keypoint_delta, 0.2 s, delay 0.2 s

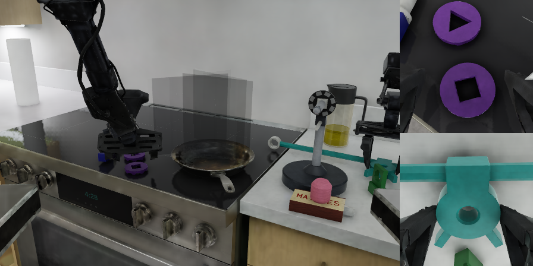R 448 367 794, 0 100 0, 86 0 -52, 58. L -168 358 843, -4 63 78, 100 0 5, 77. Camera 397, 0 33 94, 100 0 0

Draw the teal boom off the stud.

R500509498507499493490499502 L500500500504500500495500500
